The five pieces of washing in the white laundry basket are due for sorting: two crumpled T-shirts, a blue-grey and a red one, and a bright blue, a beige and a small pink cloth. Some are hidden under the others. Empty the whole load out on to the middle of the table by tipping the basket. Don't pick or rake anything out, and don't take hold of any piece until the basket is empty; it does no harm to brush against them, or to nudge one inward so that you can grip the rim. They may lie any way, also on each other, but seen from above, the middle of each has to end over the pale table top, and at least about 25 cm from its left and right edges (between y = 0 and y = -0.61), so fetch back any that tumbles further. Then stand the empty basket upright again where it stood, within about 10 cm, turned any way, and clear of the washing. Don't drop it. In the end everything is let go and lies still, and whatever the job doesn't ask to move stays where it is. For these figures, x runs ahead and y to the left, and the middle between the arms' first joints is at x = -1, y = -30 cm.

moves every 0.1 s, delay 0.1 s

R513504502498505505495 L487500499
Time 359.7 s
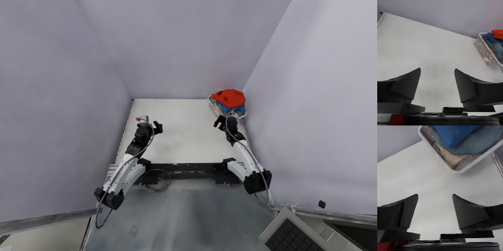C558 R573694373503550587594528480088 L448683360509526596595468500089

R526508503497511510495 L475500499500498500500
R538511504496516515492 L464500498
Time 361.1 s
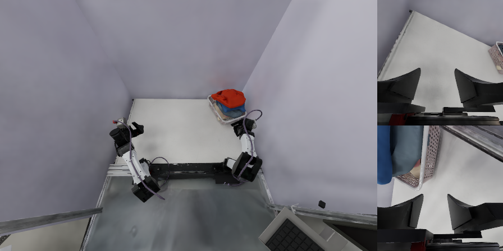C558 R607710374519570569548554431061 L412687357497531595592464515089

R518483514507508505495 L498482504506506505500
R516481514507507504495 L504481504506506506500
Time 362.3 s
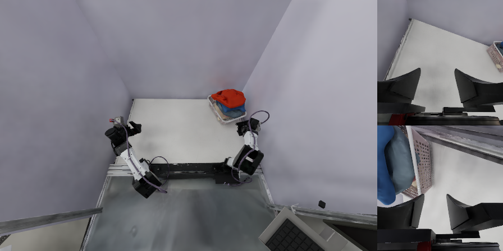C558 R615711376522572565529559425056 L410683358501526596594467508089

R509482510506502498500 L499502500
R508484509505502498500 L499502500
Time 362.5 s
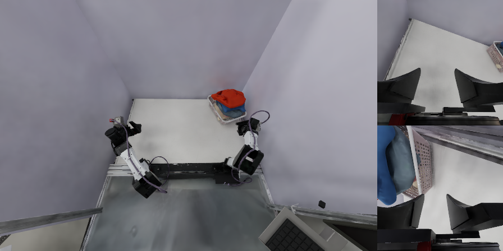C558 R615711376522572566529560425056 L410683358501526596594467508089

R505489507504501499500
R503494504
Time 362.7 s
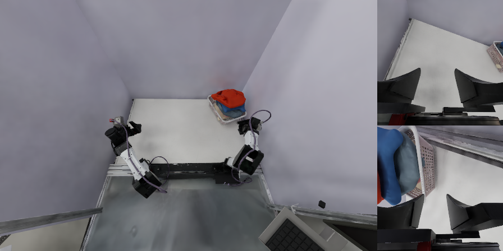C558 R617708378524570568529562427056 L410683358501526596594467508089

R501499501 L499502499
hold
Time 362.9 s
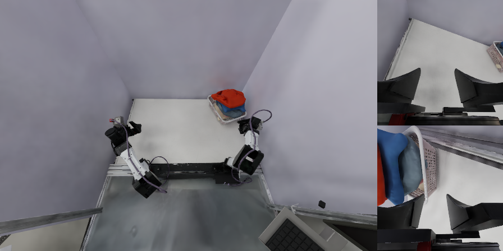C558 R617707379524569569529563427056 L410683358501527596594467508089

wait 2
R495504513493498500500
R492507527487496501500
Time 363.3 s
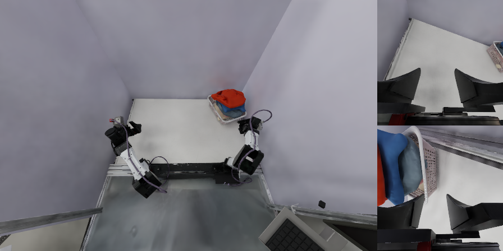C558 R617707379524569569528563427056 L410683358501527596594467508089

R491508525488496501500
R488516523485496501493
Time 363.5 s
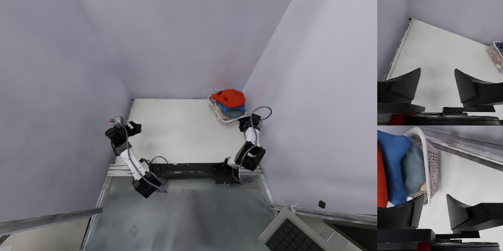C558 R617706385522571567530561426056 L410683358501527596594467508089

R488523517482497500493
R491526518482498499494
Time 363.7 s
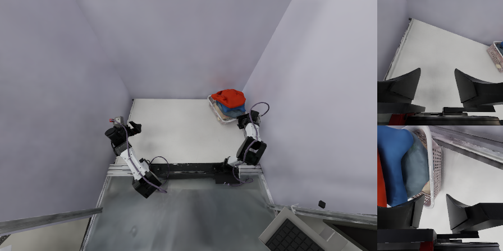C558 R616707389520574564532557424052 L410683358501527596594467508089

R491529515484499498500
R494532506486501497500
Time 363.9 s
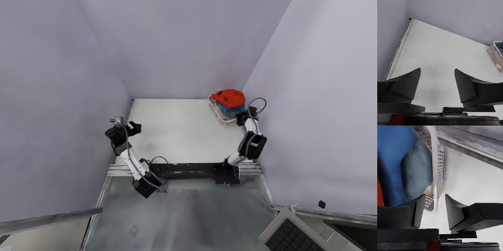C558 R615710395518578560534552422049 L410683358501527596594467508089

R498529505488502497500
R501524508490502496492
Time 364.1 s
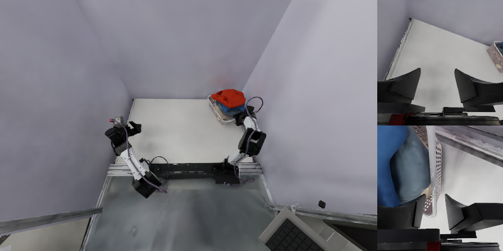C558 R614715397518581555534548419049 L410683358501527596594467508089

R501521508492501497492
R501517506493501497494
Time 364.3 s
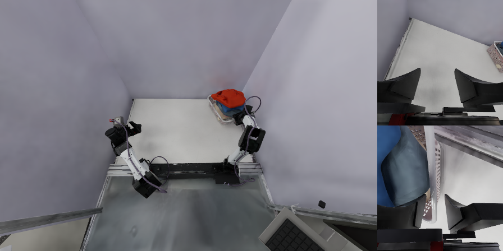C558 R615719399519583552534544417041 L410683358501527596594467508089

R500512502495501497500
R500508503497501497495
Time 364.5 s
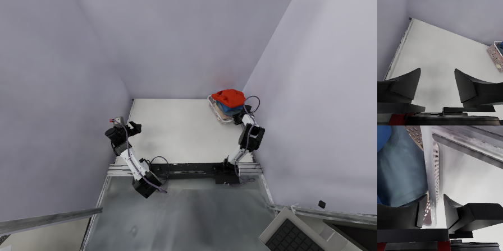C558 R615721400520584550534542416041 L410683358501527596594467508089

R500507504497500497495
R501507506498500497500
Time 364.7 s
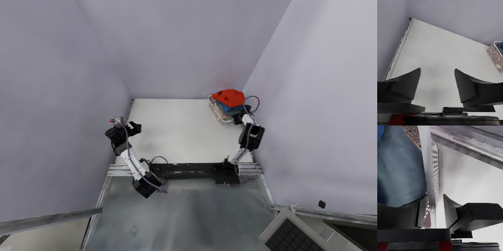C558 R615722400520585549534541415038 L410683358501527596594467508089

R501508506498500497500
R501508506498500497500
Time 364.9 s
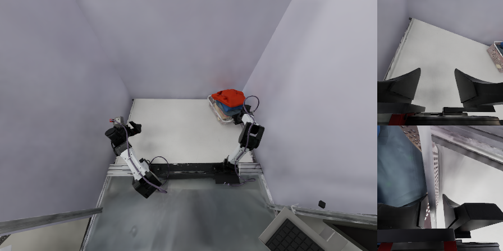C558 R616723401520585548534540415036 L410683358501527596594467508089

R501506507499500497500
R501504506499500497500
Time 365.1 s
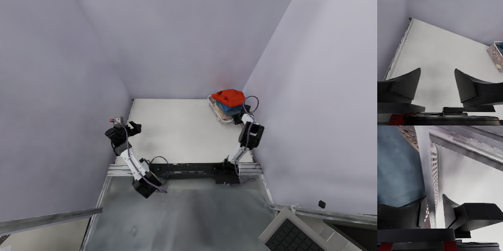C558 R616724402520586548533540414036 L410683358501527596594467508089

R499502504
R499499504
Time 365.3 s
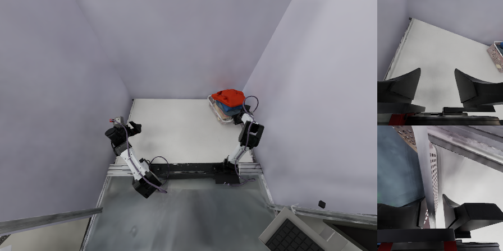C558 R616725402521586547533539414036 L410683358501527596594467508089

R499499503
R498499503
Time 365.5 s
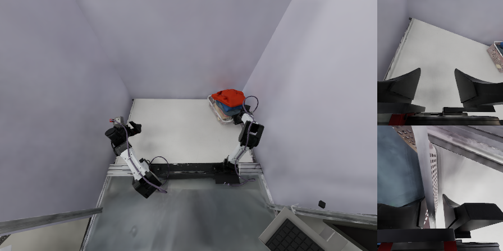C558 R616725402521586547533539414036 L410683358501527596594467508089

R498499503
R498499503
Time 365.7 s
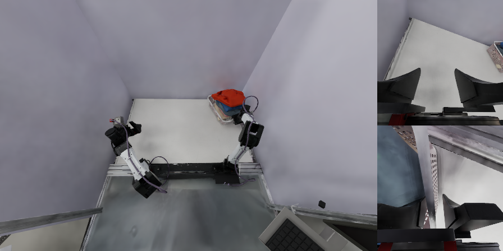C558 R617725402521586547533539414036 L410683358501527596594467508089

R498499503
R498499503
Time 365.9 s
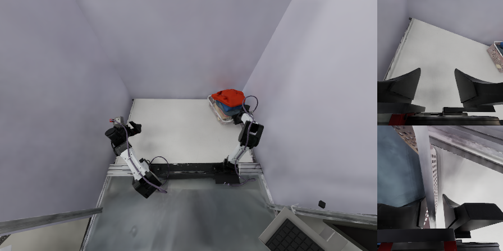C558 R617725402523586546534538414036 L410683358501527596594467508089

R498499503
R498499502
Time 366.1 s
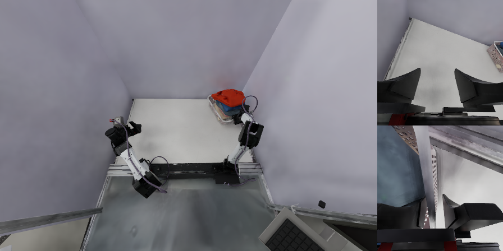C558 R617726402523586546534537414036 L410683358501527596594467508089

R498498502
R498498502
R498498502
R498498502
R498498502
R499498502
R499499502
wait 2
R499499501501499500464
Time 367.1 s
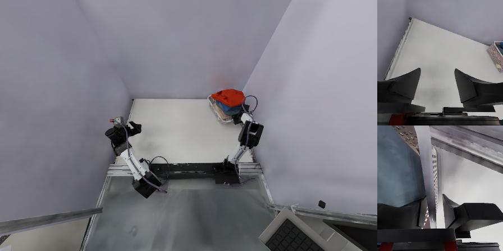C558 R617726403523586546534537414036 L410683358501527596594467508089

R500499501501499500464
R498488495499497498478
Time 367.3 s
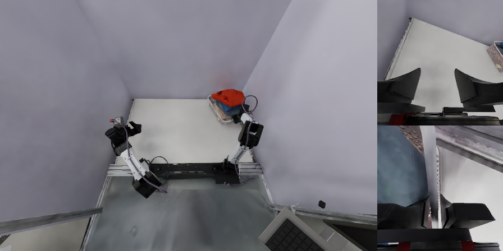C558 R616725404523585548535539415017 L410683358501527596594467508089

R497477489497495496490
R492459485497490493490
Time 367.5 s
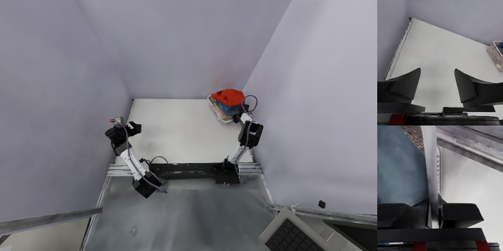C558 R616725404522585548535539415011 L410683358501527596594467508089

R488443481496486490490
R483428478496480485490
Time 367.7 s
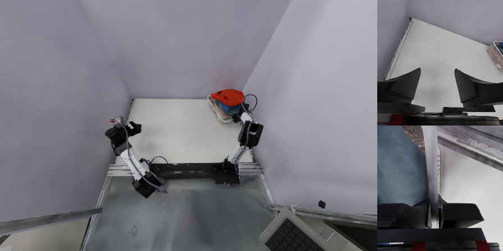C558 R615723404522586547537537415011 L410683358501527596594467508089

R480416476495476481490
R485432480497480484490
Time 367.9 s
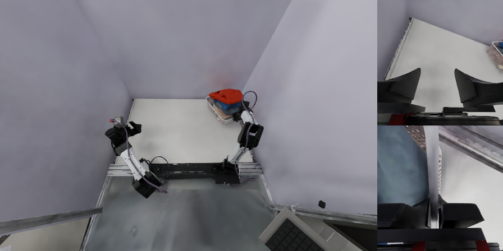C558 R612716401523586545545531416011 L410683358501527596594467508089

R485431485499481484490
R487429490501482484490
